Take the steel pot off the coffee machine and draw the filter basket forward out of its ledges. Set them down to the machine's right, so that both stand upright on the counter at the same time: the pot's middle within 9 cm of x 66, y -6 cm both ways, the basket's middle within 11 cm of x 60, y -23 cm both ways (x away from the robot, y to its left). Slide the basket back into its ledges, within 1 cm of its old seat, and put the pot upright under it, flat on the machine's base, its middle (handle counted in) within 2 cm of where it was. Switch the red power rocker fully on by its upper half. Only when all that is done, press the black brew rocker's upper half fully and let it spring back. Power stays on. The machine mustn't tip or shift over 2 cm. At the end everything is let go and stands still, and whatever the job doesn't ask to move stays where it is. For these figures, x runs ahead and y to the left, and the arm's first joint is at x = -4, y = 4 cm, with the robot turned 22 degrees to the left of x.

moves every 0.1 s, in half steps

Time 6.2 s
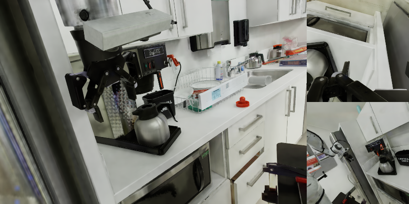C516 R472529333494597523433513427085e583422290

R510512527506502504495
R518522554511506507495
R528532579517508511500
R527528566515506509500
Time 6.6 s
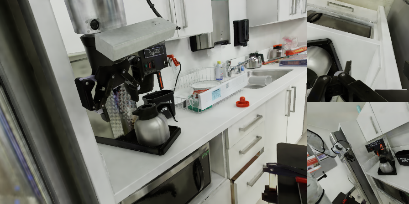C516 R473532339492596527431514429079e583422291

R531530569515506509495
R530528571517508511495
R534532581521508514500
R527524562515506511500
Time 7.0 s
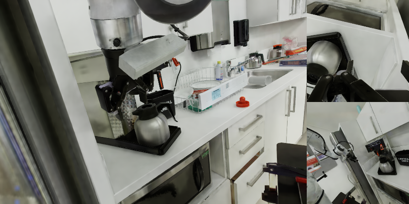C516 R477536350488593536428517432074e583422291

R529528563515506511495
R527528566515508511495
R530532579519508514500
R523528560513506509500
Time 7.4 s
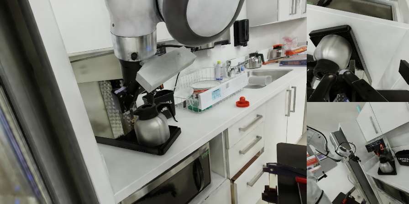C516 R480539359485589543426519436069e582422293

R525530560513506511495
R523530564513508511495
R526534574517508513500
R522528556511506511500
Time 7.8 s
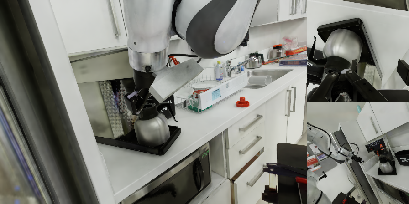C516 R485544370483584551422520440064e579422298

R519530558511506511496
R515528565513506513500
R516530578517508515500
R509524561511506513500
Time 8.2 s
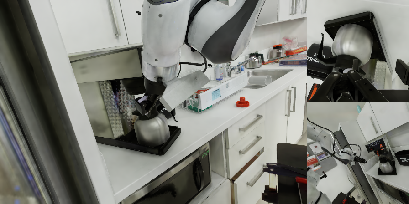C516 R490548379480579559419521445060e577423303

R511528565511506513495
R512528571513506513495
R519532584517508513500
R516526570513506509500
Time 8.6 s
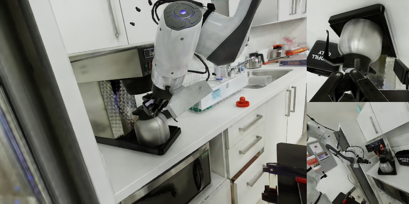C516 R493553388477573564417520448054e574425310

R516528572513508511495
R516526578517508511495
R521530590519508514500
R514524569515506509500
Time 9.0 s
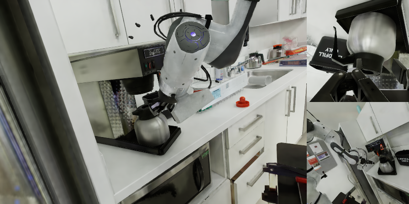C516 R495556397476568570414519452049e572427316

R516528572513506511495
R518528578517508511495
R523530588519508514500
R517526568515506511500
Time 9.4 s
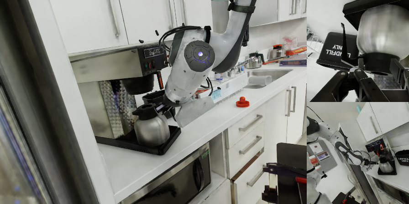C516 R499561409476560576412518457044e569430323

R518528570515506511495
R518528576517506511495
R521530582517506511500
R517526568513506509500
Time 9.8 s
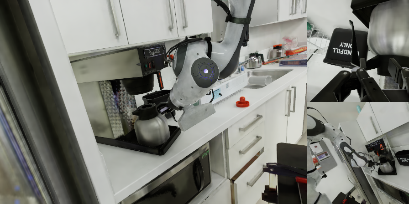C516 R503565418475553581409517461039e567434330

R515526561511506509495
R512520553511504509495
R510516549511502509500
R511514543511502507500
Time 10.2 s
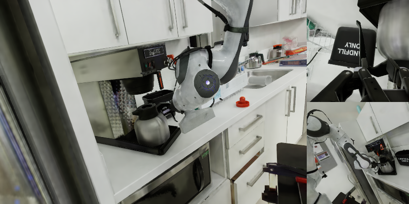C516 R505568425476548584408516465034e566437336

R511512539509502507500
R507508533507502507500e510518531
R506506529508502505500e512516529
R506506527508500505500
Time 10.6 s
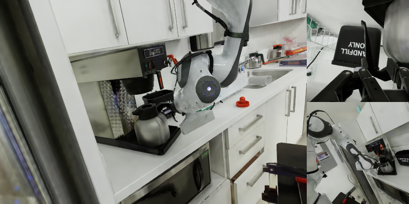C516 R506569429476545586407515467034e567440339

R506506525508500505500
R504506522506500504500
R501502516506500504500
R497500512
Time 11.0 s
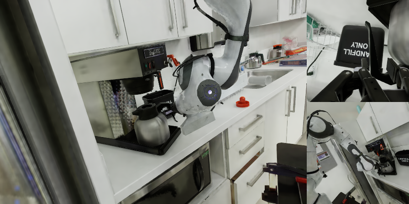C516 R507571432477544587406514468034e567441341

R497498508
R498496506
R498496506
R498496506
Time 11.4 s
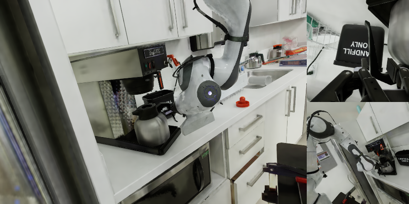C516 R507571432476543587406514467034e567442342

R500498504
hold
hold
hold
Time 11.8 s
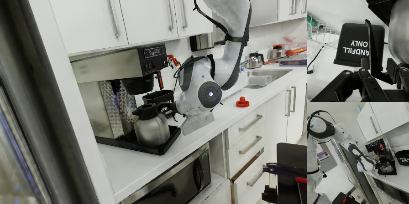C516 R507570433475542588406514467034e567442342

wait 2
R494508520
R491516535500504500500
R488522547
R490524543
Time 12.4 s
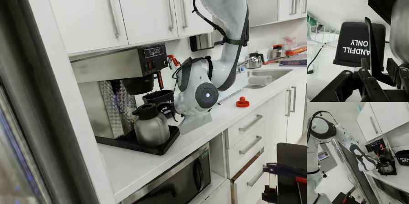C516 R506571436476541588406512468034e567444345

R493526540
R495524534
R496520530498500494500e506524529
R496518528498500494500e508522525
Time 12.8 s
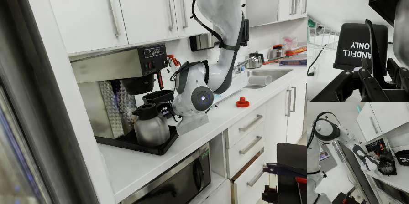C516 R505574441477541588405511470034e566447348

R496516524498498494500
R494514524498498494500
R492514519498498494500
R493512517497498494500
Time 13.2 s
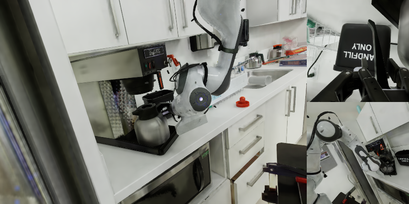C516 R505575444477540589405512470034e567450351

R493510509497498494500
R496510506497498494500
R498508502497498494500
R498508500497496494500
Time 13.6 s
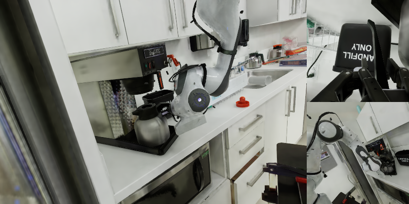C516 R504576445477540589405511471034e567451352

R498506498497496494500
R498506498497496494500
R498504498497498494500
hold
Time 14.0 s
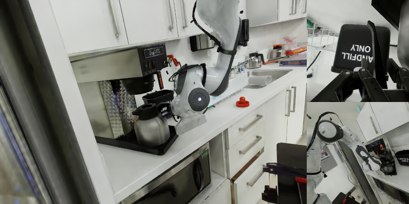C516 R504576445477541588406513469034e567451352

hold
R502502500498502500466
R504502500498502500466
R504502500500502500469
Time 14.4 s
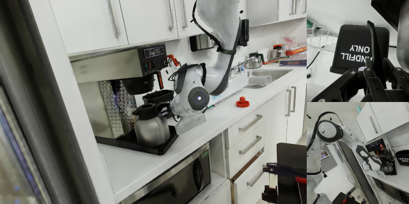C516 R503576445477542588406514468018e567451352

R504500500500502500479
R504500500500502500484
R504500500500502500484
R504500500500502500484
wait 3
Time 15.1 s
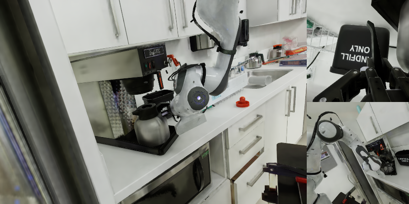C516 R503576445477542588406514468016e567451352

hold
R502478500500502502490
R502456500500502504490
R502434502500500506490
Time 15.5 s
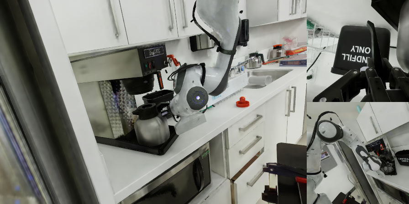C516 R504576445478543588406514470016e567451352

R500414502499498508490
R500412502501498508490
R496416502503498506490
R492424499505498506490
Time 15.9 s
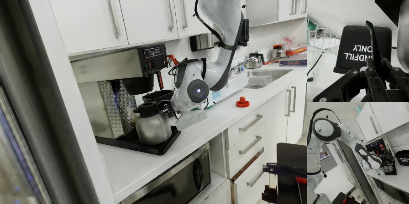C516 R505574446478546586406512469016e569449350

R488432499507498507490
R488436499507498507490
R486436499507498507490
R488438501507498507490
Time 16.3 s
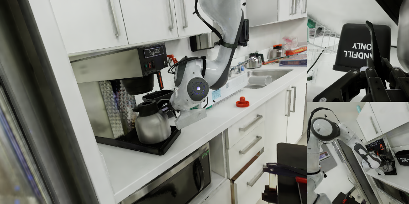C516 R504571445477545586406512469016e569447349

R492446501507500507490
R498460504505500506490
R502478504
R502494504
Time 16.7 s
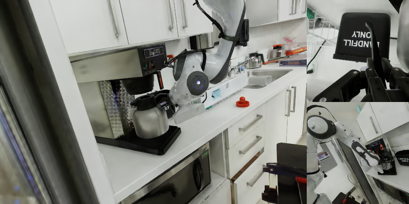C516 R504565445476542587406511469016e570444346

R500506504
R498510504
R496508504
R494508505
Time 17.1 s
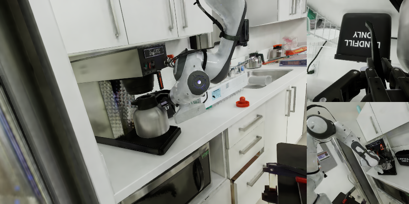C516 R504565445476542587405510469016e570444345

R494506505
R494506505
R496506506
R496504506
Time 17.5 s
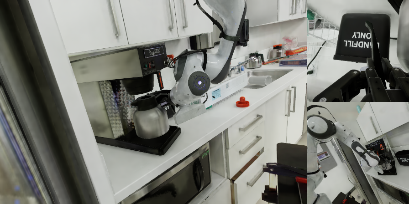C516 R504565445476543587406510469016e570444346

R495502508
R497500508
R498500506
hold
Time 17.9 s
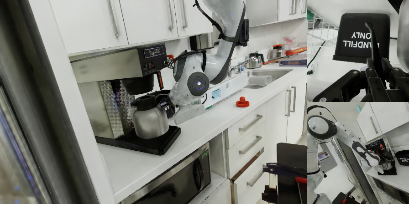C516 R504566446476542587406510469016e570444346

hold
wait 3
R530498506500514498490
R557498515500526498490
R585498521498540498490
